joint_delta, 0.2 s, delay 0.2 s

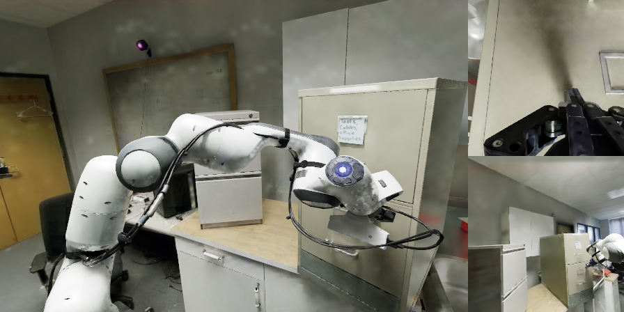R joints -35 20 -16 -96 63 145 -77, 577 -550 376, 75 -17 -63, 24 97 2, 0. Camera -172 -552 744, 81 54 -23, 54 -84 -6

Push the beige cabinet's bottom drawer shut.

R498509505508503503494499
